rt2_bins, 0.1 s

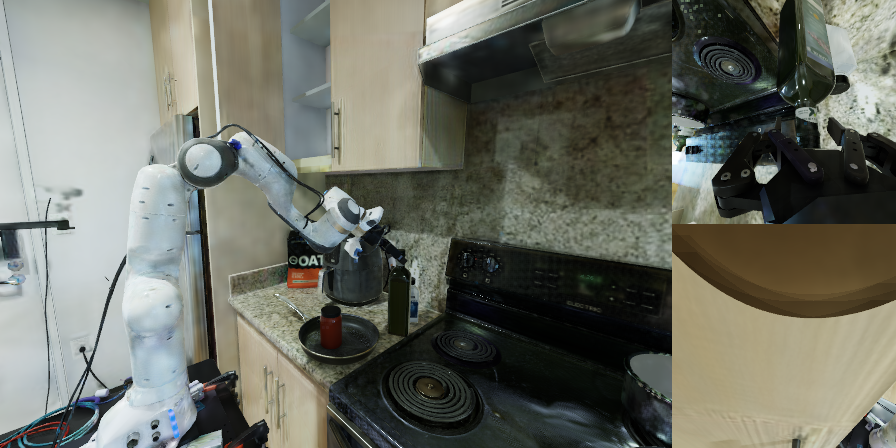R 712 -144 275, 64 -37 -68, 49 87 -1, 66. Camera -36 -738 541, 61 78 -15, 79 -62 -1

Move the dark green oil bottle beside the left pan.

0 128 128 128 128 128 128 62
